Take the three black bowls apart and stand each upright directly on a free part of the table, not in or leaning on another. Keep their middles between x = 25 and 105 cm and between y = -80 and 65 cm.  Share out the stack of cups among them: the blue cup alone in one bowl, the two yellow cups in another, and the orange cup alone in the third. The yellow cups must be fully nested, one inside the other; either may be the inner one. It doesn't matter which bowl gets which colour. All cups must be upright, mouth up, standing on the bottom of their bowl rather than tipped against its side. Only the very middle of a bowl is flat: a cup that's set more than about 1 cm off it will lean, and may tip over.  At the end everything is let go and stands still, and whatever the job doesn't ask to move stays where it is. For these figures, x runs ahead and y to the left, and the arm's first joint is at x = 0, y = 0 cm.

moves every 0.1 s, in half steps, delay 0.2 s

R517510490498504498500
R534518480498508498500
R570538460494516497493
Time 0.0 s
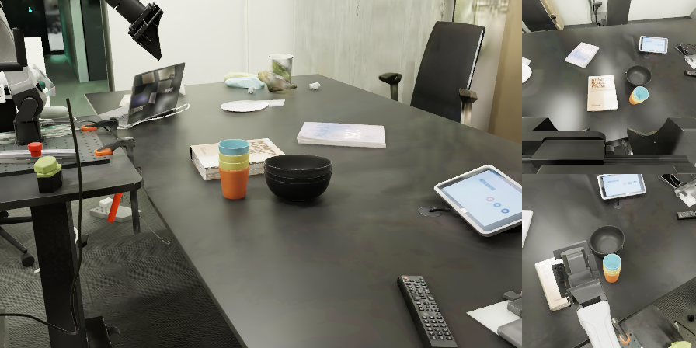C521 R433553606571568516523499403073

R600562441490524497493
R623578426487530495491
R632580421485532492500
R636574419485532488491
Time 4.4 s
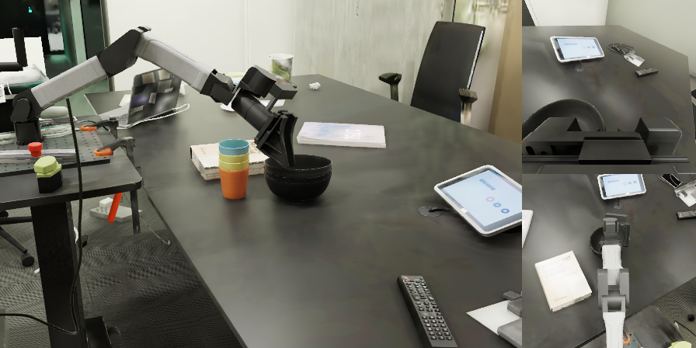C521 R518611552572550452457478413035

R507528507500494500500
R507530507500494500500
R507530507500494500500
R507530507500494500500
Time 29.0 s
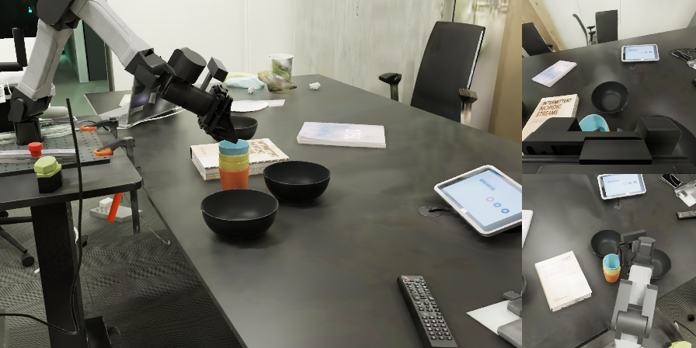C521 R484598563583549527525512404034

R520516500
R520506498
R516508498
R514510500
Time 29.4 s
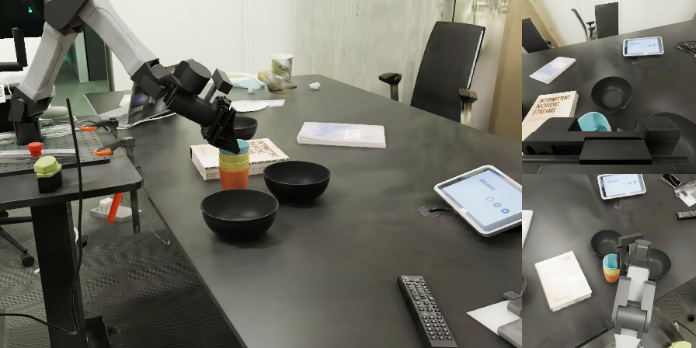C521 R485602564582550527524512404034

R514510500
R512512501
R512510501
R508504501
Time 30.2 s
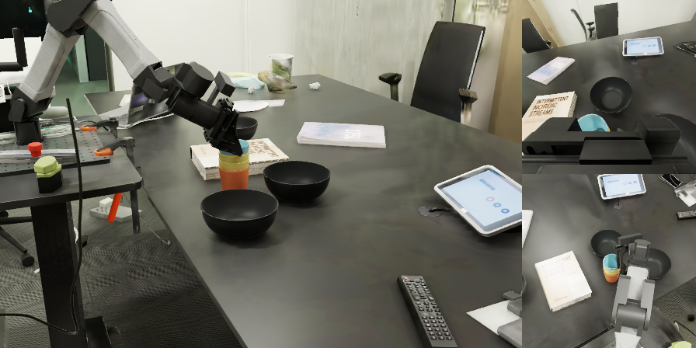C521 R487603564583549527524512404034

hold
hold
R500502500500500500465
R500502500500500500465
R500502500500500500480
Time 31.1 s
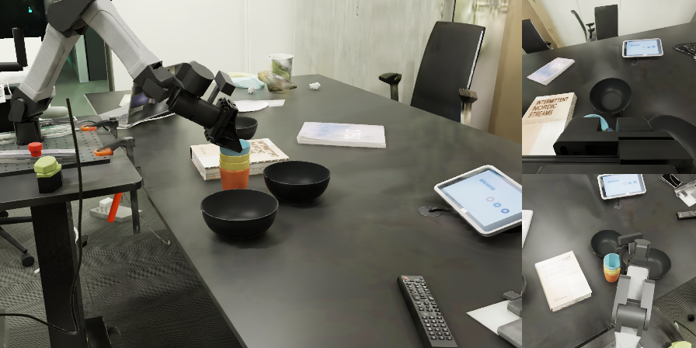C521 R487603564583549527524512404002

R500442500
R500392500
R500344500
R500304500
R498286502
R531362505498512498498
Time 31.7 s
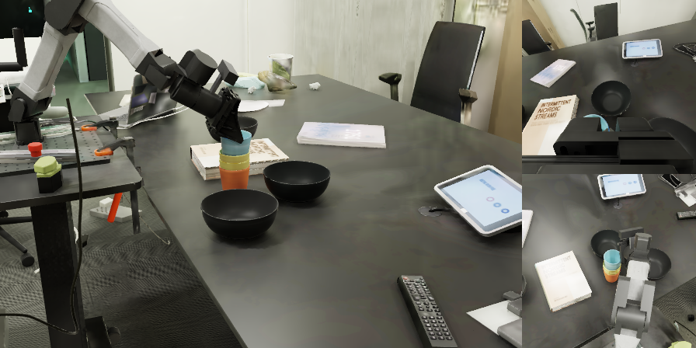C521 R489589563583550527524512404002

R561452509501524506498
R590546512504534516498
R608612510507542523498
R600646499507544525498
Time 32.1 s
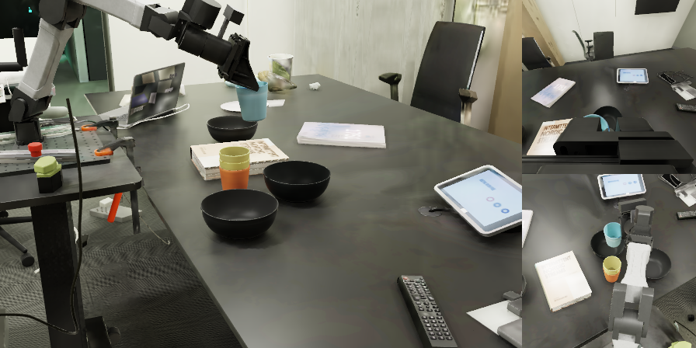C521 R500565562589540520519505402002

R591636488504544520498
R566616481503536510498
R550602478500526504498
R530600483500518500498
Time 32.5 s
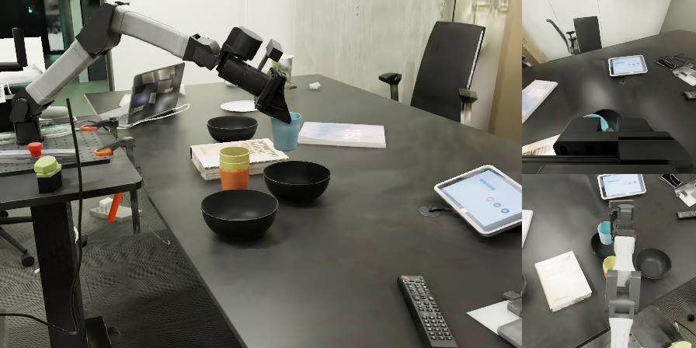C521 R519588566587549506502509400002

R527598487500510496498
R519580494499506494498
R514560498499502494498
R510532501499502492498
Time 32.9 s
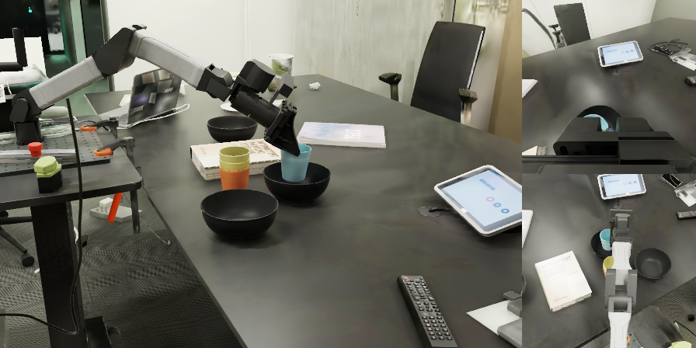C521 R523607563585552499493508401002

R508514501499500492498
R504508504
R502512504
R496516504
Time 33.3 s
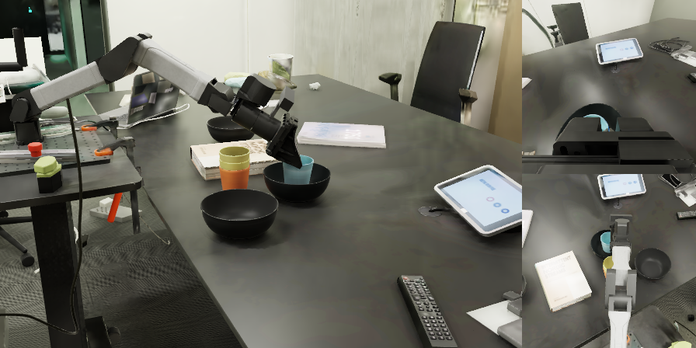C521 R524612563587550498493508401002

R494520505
R492522505
R492522505
R492520505
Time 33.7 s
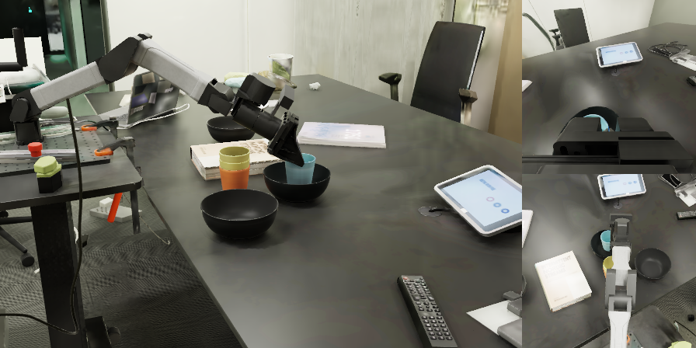C521 R525612562588548497493508401002

R494516505
R498506504
hold
R502494500
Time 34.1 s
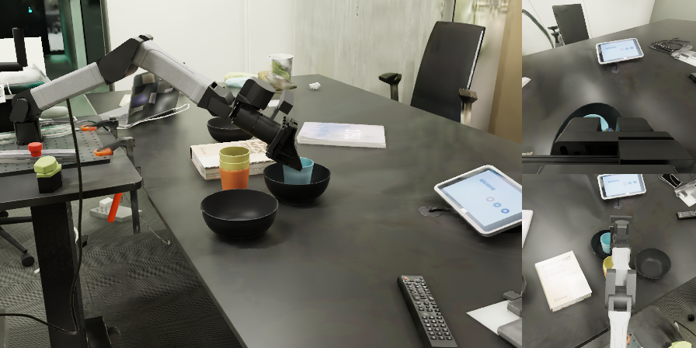C521 R524615563587550498493508401002

R502494500
R502494498
R502494498
R502494498
R502496498
R502496498
R502496498
R502496498
R500494502
R499492506
R499492506
R499492506
R497492506
R498492504
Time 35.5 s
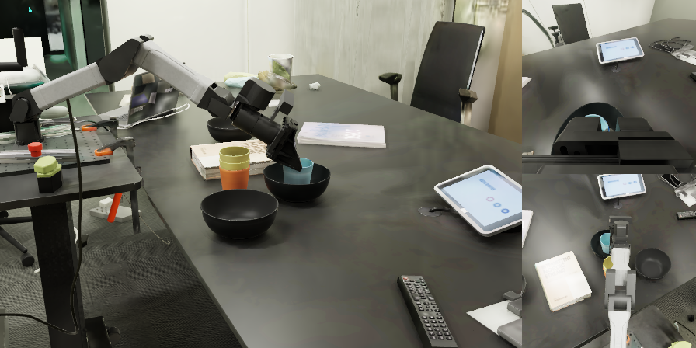C521 R524615563587550498493508401002

R498492504
R498490504
R498490504
R498488502
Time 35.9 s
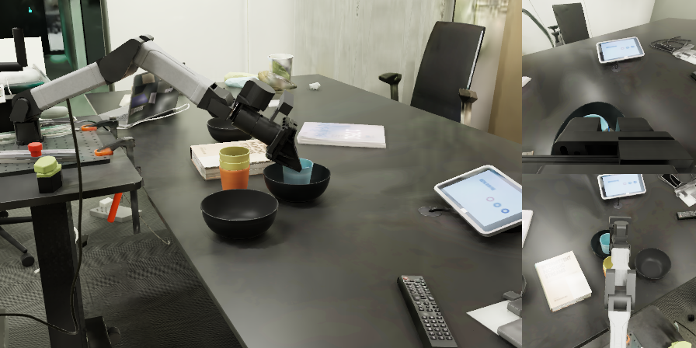C521 R524615564587550498493508401002

R498488502
R498488502
R498488502
R498488500
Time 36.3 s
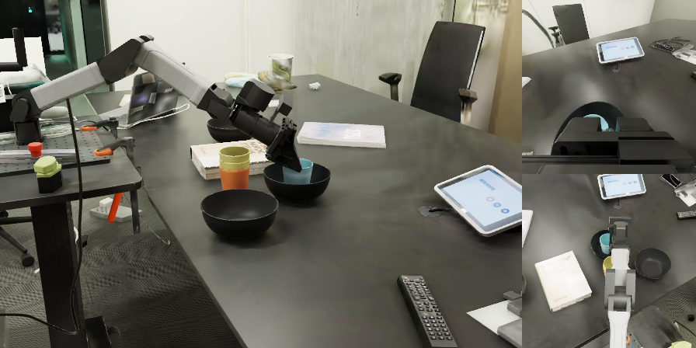C521 R524616564587549498493508401002

R498488500
R500490498
R502490498
R502494498
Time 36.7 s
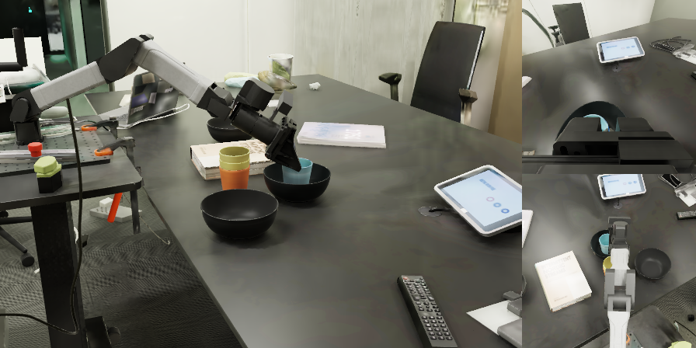C521 R524615564587550498493508401002

hold
R502496498
R504496498
R504496498
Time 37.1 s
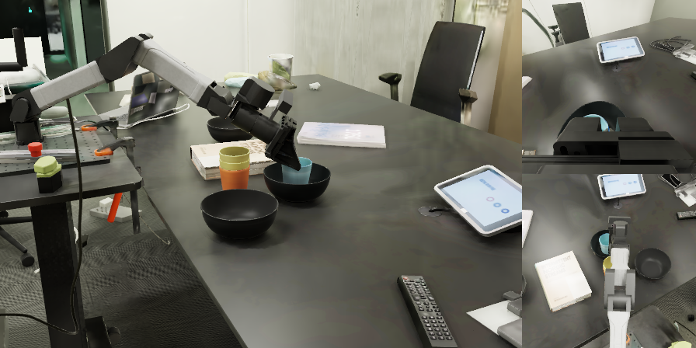C521 R524615564586550498493508401002

R504496498
R504496498
R504496498
R504496498
R504496498
R502496498
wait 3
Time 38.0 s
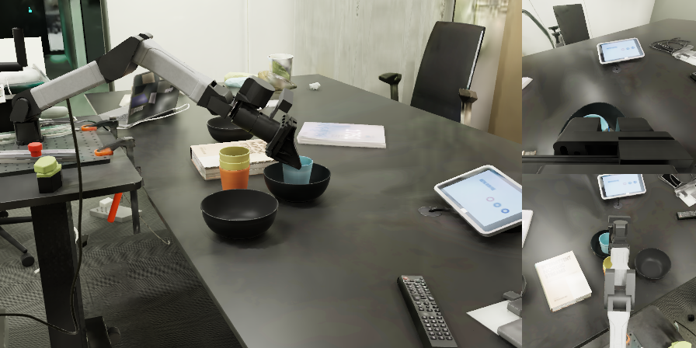C521 R524614564587550498493508401002

R500502500500500500534
R500502500500500500534
R500502500500500500528
R500502500500500500506
hold
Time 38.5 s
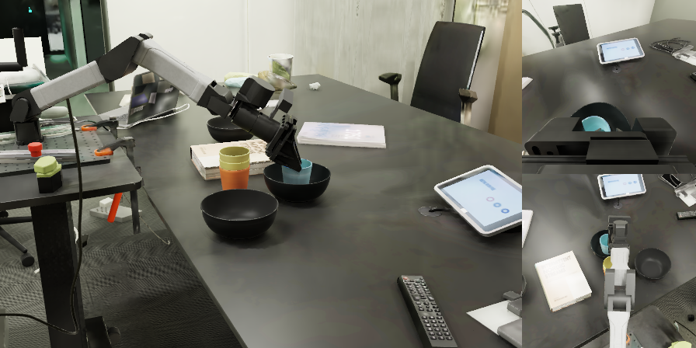C521 R524614564587550498493508401033

hold
hold
hold
hold
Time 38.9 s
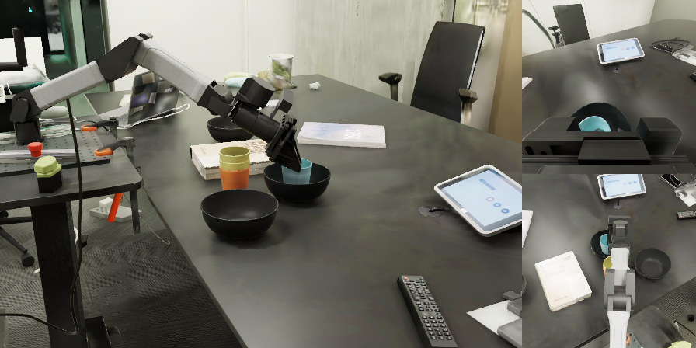C521 R524614564587550498493508401036

R498466498
R496430498
R458406517498502514500
R421390535493502525500
R381404551490502535500
R357438568487502548500
R337496574488502556500
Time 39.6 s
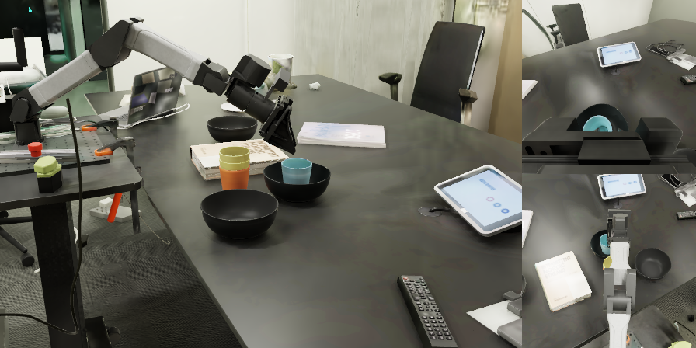C521 R517595567584554495491506401036

R325542572487502562500
R337586552490504555500
R361600535493504543500
R407582514495506529500
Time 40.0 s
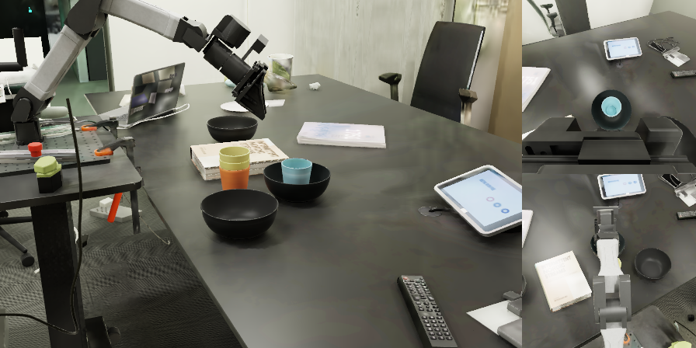C521 R499586579575566493492500400036

R446556506498506516500
R480522498498506504500
R488510499
R490508501
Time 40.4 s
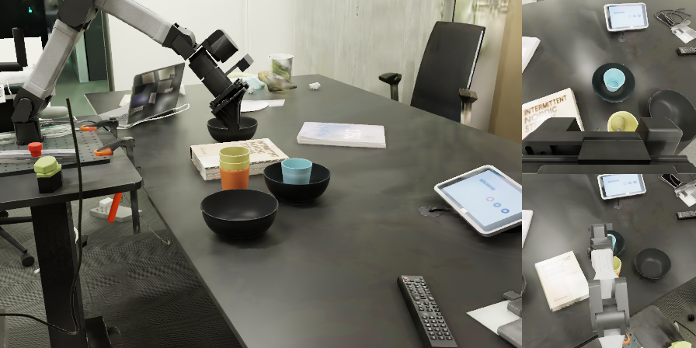C521 R485597582564576491491496400036

R492508503
R492510503
R492510503
R492510503
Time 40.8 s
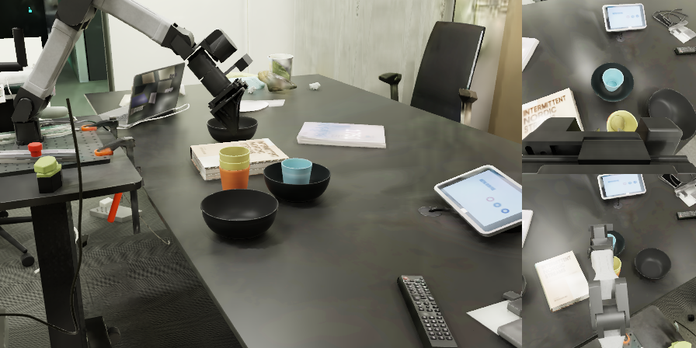C521 R484597582565576490490495401036

R496506504
R498502504
hold
hold
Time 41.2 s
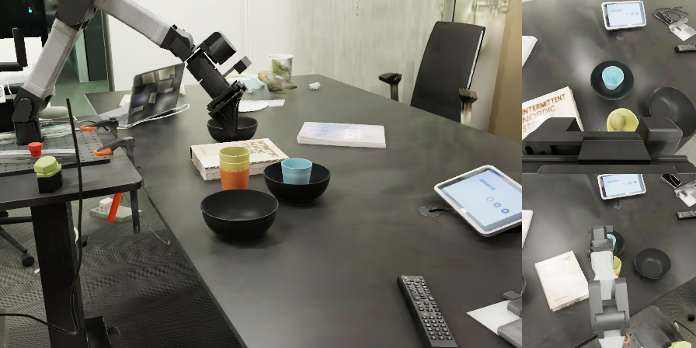C521 R483598582564576490490495401036

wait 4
R504524498
R508546495
R513564494
R517578492
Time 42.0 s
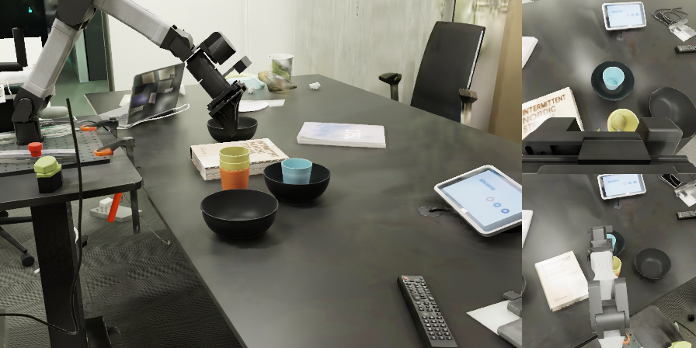C521 R484599582565575490490495401036

R519586492
R513590491499500508500
R509574493499498508500
R509558493499498506500
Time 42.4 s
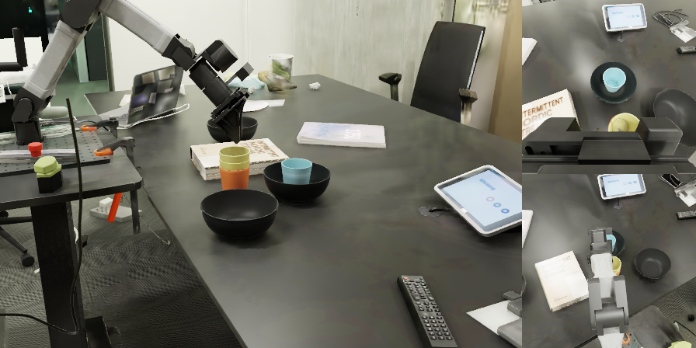C521 R486606582566575490490496401036

R507542493
R508534495
R506534495
R504534496
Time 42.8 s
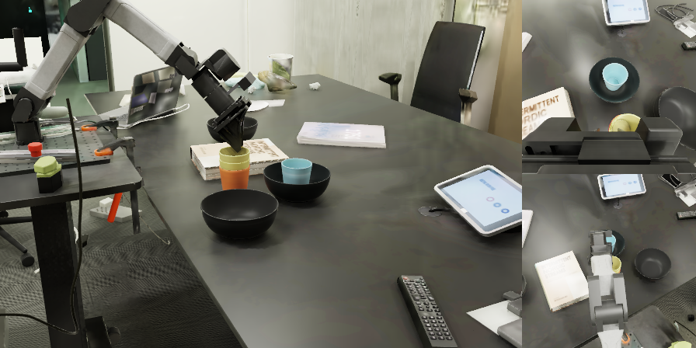C521 R487608582566575490490496401036

R502534496499498506500
R501536494499498506500
R502530496
R502516496
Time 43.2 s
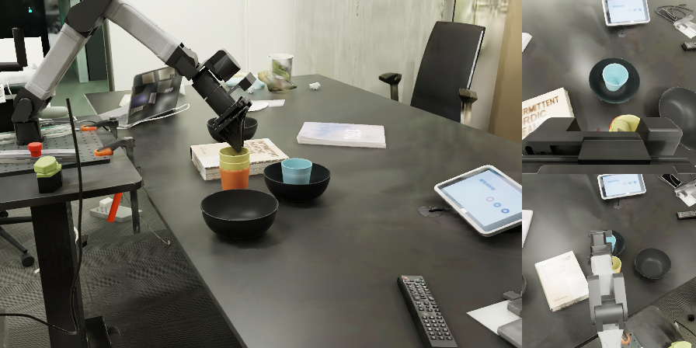C521 R487610582565575490490495401036

R506500497
R506490497
R504494498
hold
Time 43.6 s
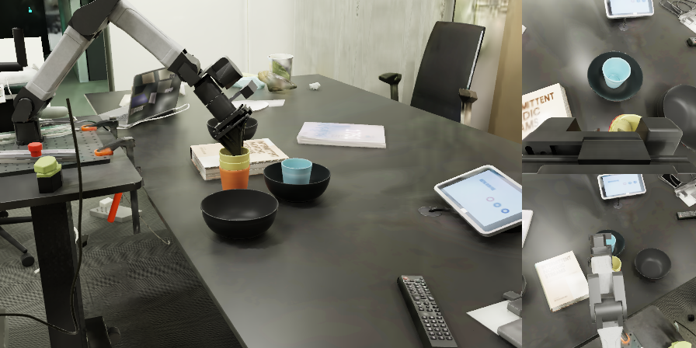C521 R487613582564576490491494401036

hold
hold
hold
hold
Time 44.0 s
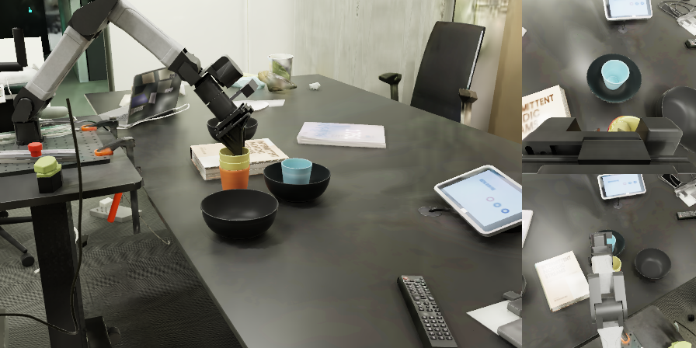C521 R487613581564576489490494401036

R498500500500500500464
R498500500500500500464
R498500500500500500478
R496500500500500500495
R496500500500500500495
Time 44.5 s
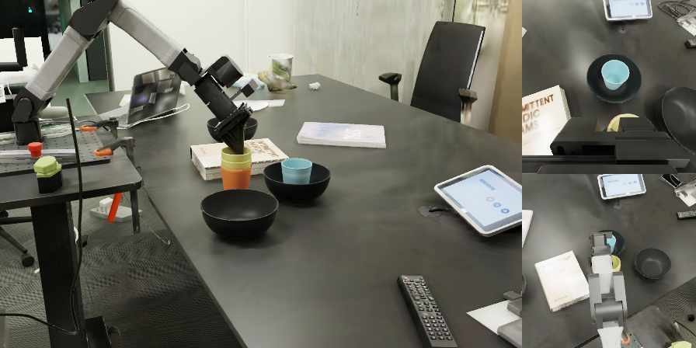C521 R488613581564576489490494401005

R496500500500500502495
R496474500
R498448500
R498400500
R502354500
R508310501501500494495
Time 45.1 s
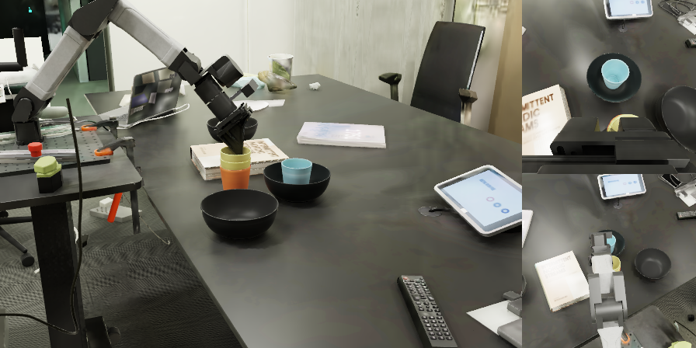C521 R487612581563577489491494401005

R508290501501500490495
R502334466501500494495
R490392429
R481470385499500510495
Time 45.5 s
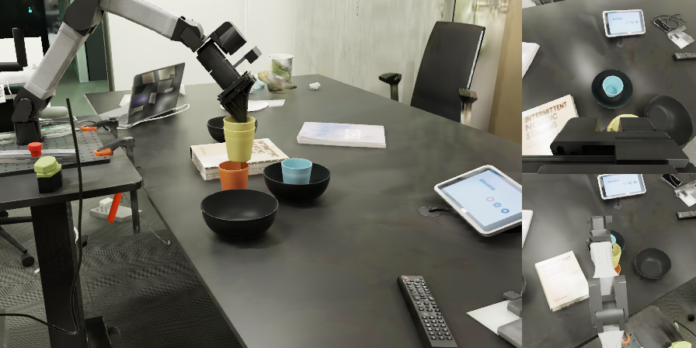C521 R491588581566575490490495401005

R478518360500498514495
R488542356499494512495
R503550365501490508495
R511558382501488506495
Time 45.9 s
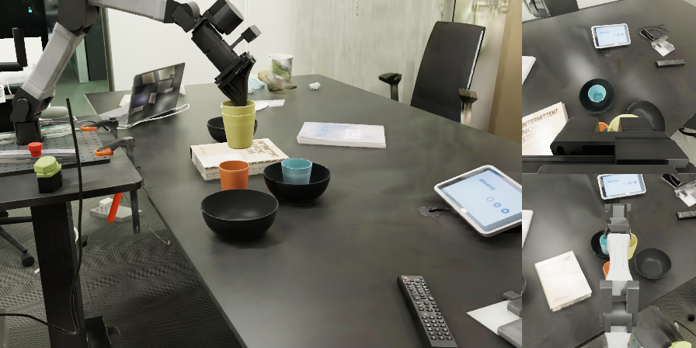C521 R490579562566574488487495401005

R516556392500486502495
R515574418500486500495
R514590442500486500495
R517604468500488498495
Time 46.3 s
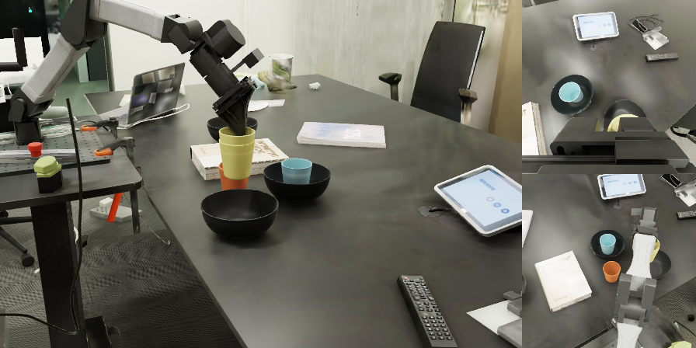C521 R491589539563576488487495401005

R518612484500490496495
R518598500500492496495
R520578502499494494495
R522542500497496492495
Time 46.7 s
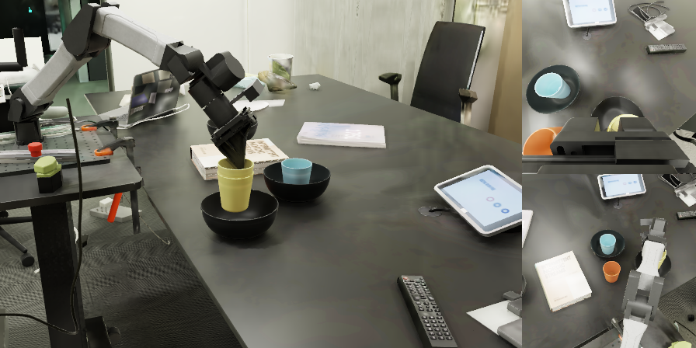C521 R489605532562578491490496401005

R524520499497496490495
R522508500497496490495
R516510500497498494495
R510514503
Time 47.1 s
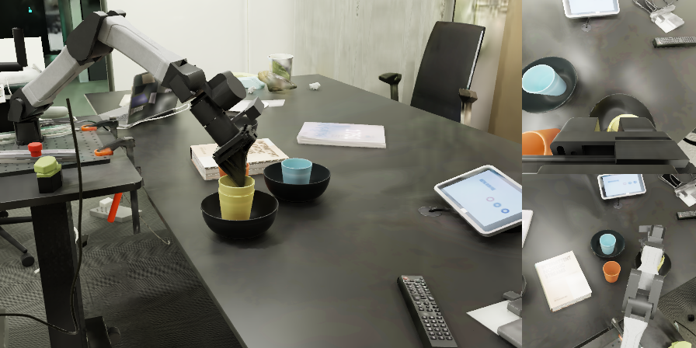C521 R491613532563577491491496400005

R507514505
R506514503
R506516503
R504514504
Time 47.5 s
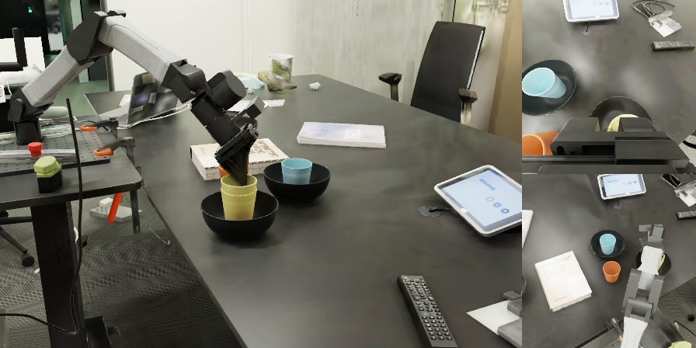C521 R491612531564576491491496401005

R504508504
R504500504
R506494503
R504494504
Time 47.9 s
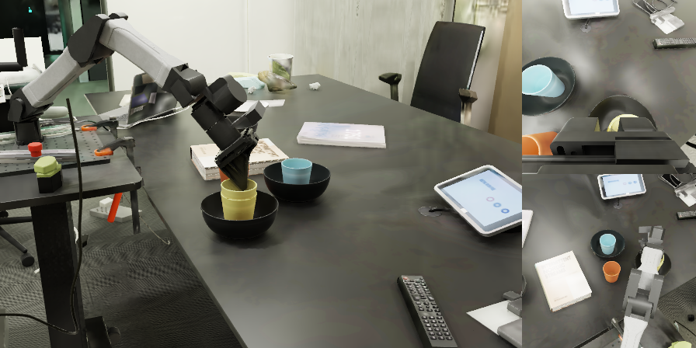C521 R491615531563577491491496400005

R502496502
R502496500
R500496498
R500496498
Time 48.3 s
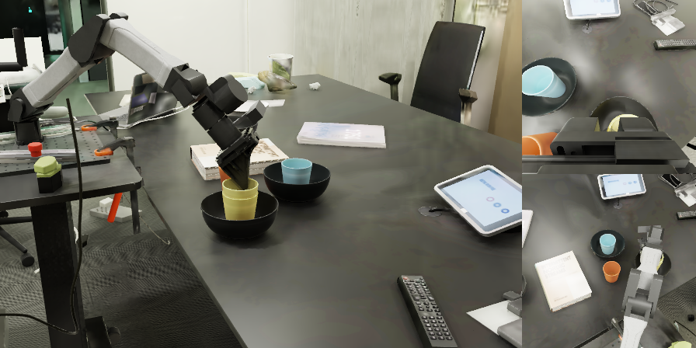C521 R492615532564577491492496400005

R500496498
R500496498
R500496498
R500496498500500498531
R500496498500500498531
R500496498500500500527
R496498500502500500505
R496500500
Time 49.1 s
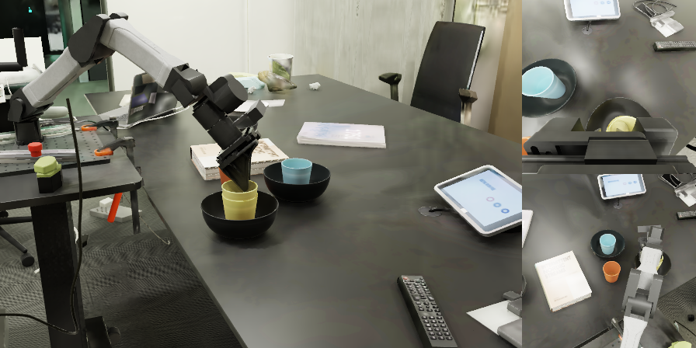C521 R492614532564576491492495400038

R496500502
R496500502
R496500502
R496500502
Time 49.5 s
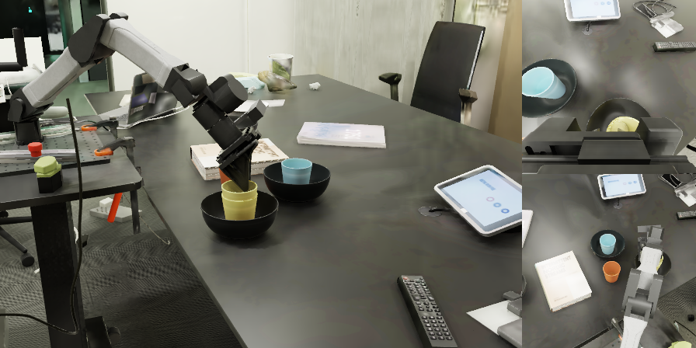C521 R492614532565576491492495400036

R496466504
R498432504
R495384511
R498336514502498496500
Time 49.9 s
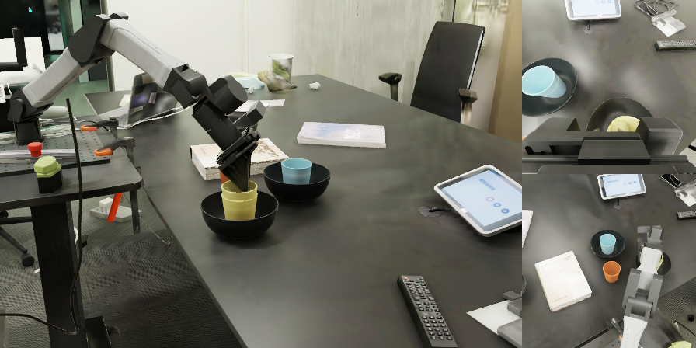C521 R492615533564577492492496400036

R486358556509488487500
R469408604518478482500
R449490640525476487500
R457552654525476489500
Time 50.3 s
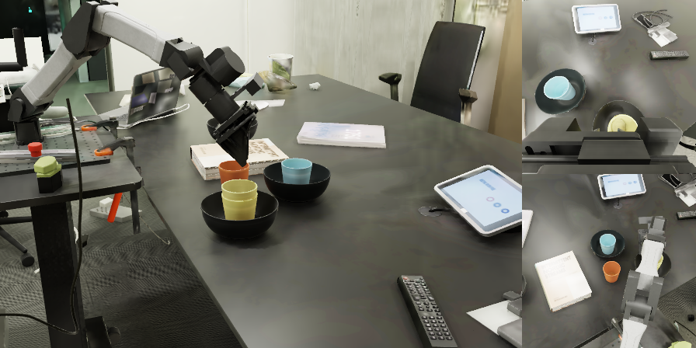C521 R490598535566575495495498400036

R479572623519484490500
R497556587511490487500
R522508538504498481500
R536478512500502478500
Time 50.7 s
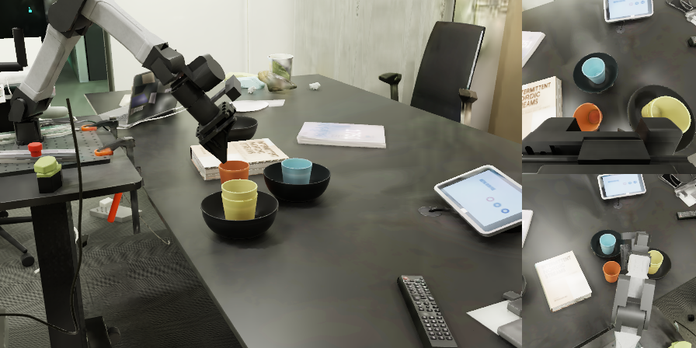C521 R477610561563577514507512401036

R534468498498504480500
R522476498498504486500
R512480499499504490500
R510480497499504492500
